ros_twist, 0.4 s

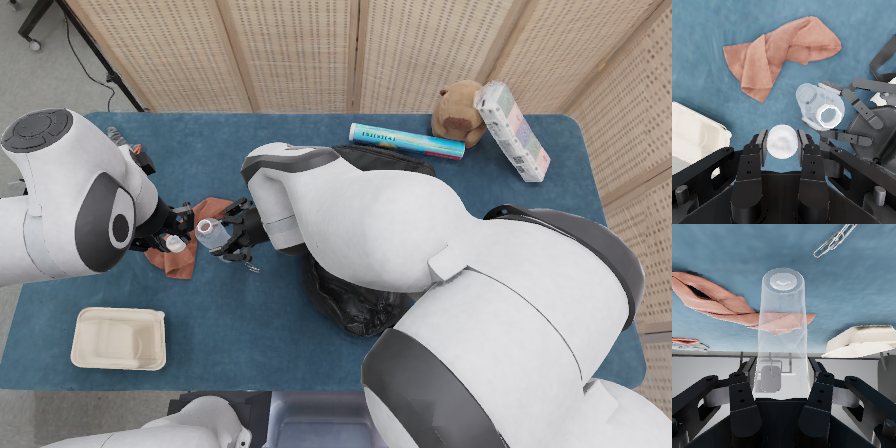R 388 263 107, -12 86 -50, -99 -14 0, 50. L 344 306 212, -4 -2 -100, 50 -86 0, 29. Camera 148 -8 853, 36 2 -93, 6 -100 0

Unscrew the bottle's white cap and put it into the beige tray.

right_twist: {linear: {x: 0.000, y: 0.000, z: 0.000}, angular: {x: 0.00, y: 0.00, z: 0.00}}
right_gripper: {position: 0.010}
left_twist: {linear: {x: -0.090, y: 0.097, z: -0.055}, angular: {x: -0.06, y: 0.11, z: -0.07}}
left_gripper: {position: 0.000}
